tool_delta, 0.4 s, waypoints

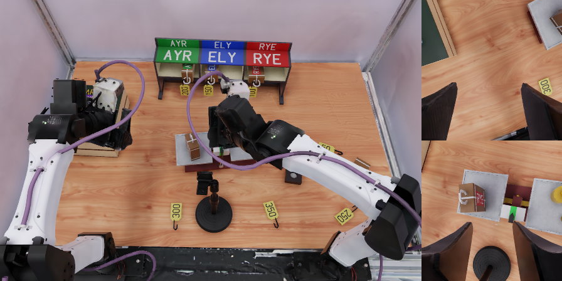R 21 735 453, -35 62 70, 93 22 28, 49. L -248 736 446, 29 77 57, 92 -7 -37, 74. Camera 965, 0 86 50, 100 0 0

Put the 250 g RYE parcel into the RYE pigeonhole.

R484453522486465483501 L491451464523483481501
